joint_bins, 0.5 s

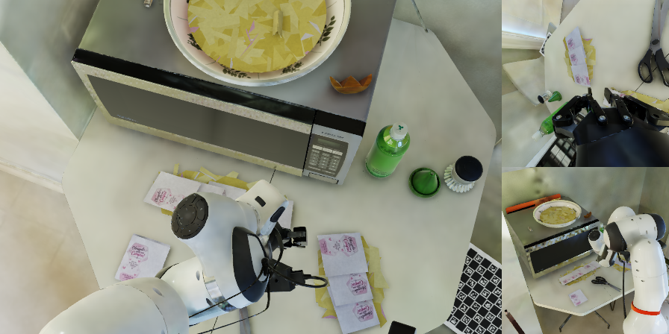R joints -1 28 -14 -121 -54 162 15, 615 -177 118, 25 -42 -88, -31 82 -48, 37. Camera 372 -212 1218, 31 14 -94, 38 -92 -2

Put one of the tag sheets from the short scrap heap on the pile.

122 135 130 137 126 129 106 106
